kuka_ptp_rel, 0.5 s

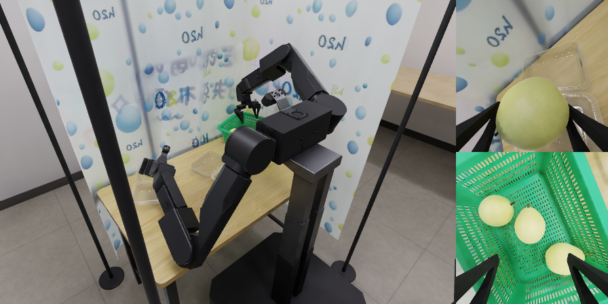R joints 70 157 -28 -71 28 25 -69, 488 -279 147, -35 1 -94, 16 99 -5, 92. L joints 1 -40 8 112 18 -28 -50, 432 348 134, 84 -8 -53, -41 -74 -53, 83. Camera -484 703 864, 63 -53 -56, -65 -76 0

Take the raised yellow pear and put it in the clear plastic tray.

R: PTP_REL {A1 -0.28, A2 0.64, A3 1.30, A4 0.21, A5 -1.26, A6 -0.66, A7 0.34}
R: GRIP(93.3)
L: PTP_REL {A1 1.02, A2 0.28, A3 1.07, A4 -5.19, A5 3.97, A6 1.74, A7 -4.03}
L: GRIP(76.5)
